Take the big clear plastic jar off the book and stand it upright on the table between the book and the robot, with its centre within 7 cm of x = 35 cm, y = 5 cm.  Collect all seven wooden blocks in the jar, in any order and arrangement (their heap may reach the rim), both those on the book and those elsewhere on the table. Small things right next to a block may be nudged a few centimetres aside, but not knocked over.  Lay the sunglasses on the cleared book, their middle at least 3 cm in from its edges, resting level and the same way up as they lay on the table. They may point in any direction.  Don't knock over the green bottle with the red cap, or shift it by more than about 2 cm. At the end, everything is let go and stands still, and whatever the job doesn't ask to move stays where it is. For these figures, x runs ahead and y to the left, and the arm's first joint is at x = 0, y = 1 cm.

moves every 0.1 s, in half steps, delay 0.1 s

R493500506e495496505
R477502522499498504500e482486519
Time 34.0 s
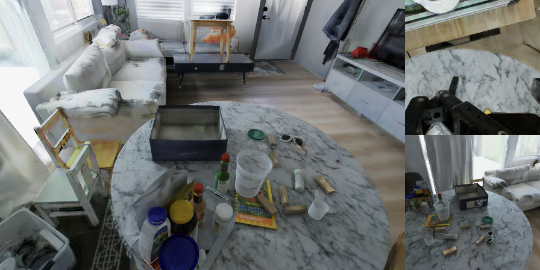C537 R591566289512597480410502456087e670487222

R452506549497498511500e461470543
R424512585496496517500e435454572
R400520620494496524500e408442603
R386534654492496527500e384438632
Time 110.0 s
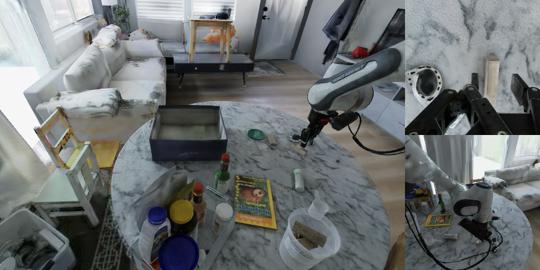C537 R621634415500600499418500442045e629505315

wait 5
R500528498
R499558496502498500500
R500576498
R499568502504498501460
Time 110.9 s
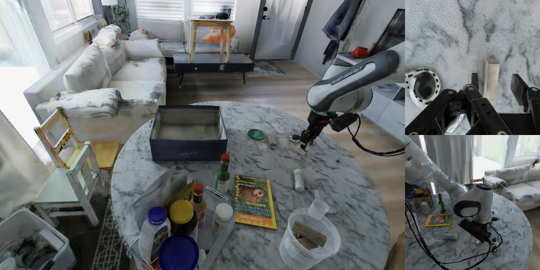C537 R621637414500600498419499442045e629506316

R496548507504498501460
R494526510504500501460
R493510514507500502467
R493504514507500502476
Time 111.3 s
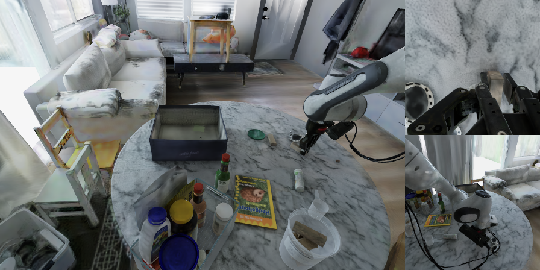C537 R621644413501600497419499441020e628509318

R493506514507500502484
R492468508507500502484
R490428502507500502484
R479394472506496501490
R470368437504494501490
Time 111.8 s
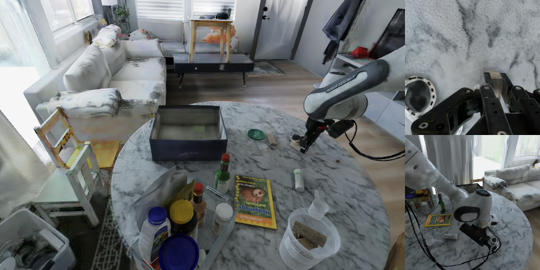C537 R621641414500600499419499441016e628507317

R460364395500492500490
R472400402500494498490
R474408387499494496490
R474416377501494496490
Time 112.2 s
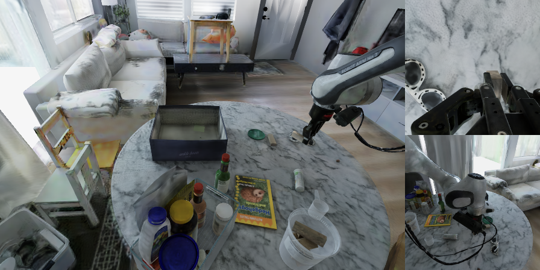C537 R614624407498600500422498438016e629496306

R468412362501494496490
R466418364501496496490
R470426369501496496490
R474442377
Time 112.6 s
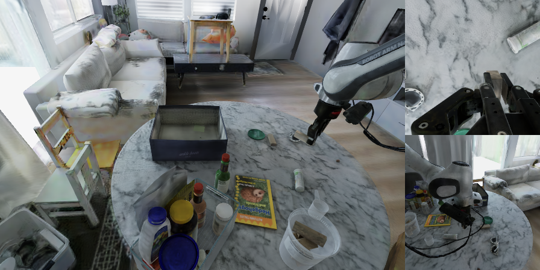C537 R608611390498600499425498434016e631486291

R477454382503496497490
R476462384
R474468385503496497490
R472472385503496497490
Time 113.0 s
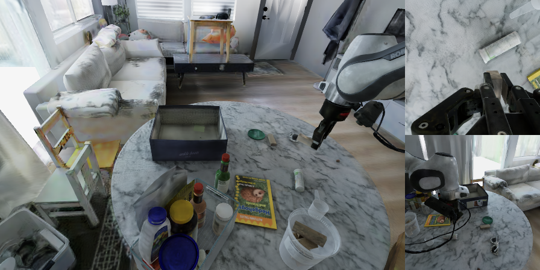C537 R604606378499600498426498433016e634481281

R470476386503496497490
R472482387505496497490
R472486387505496497490
R473490389505496497490
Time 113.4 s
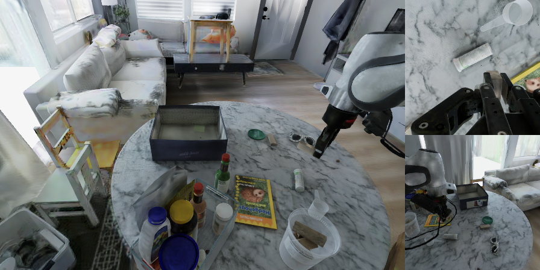C537 R598604364499600497428497430016e638478271

R473492389505496497490
R472492394508496498490
R472494394508498498490
R472494396508498498490
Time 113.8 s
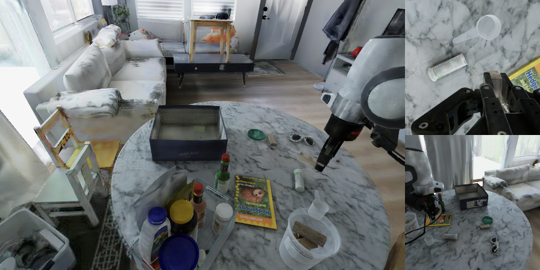C537 R591603347500600496431497428016e641476261

R473494398508498500490
R473494398508496500490
R473494398508498500490
R470496396509498502490
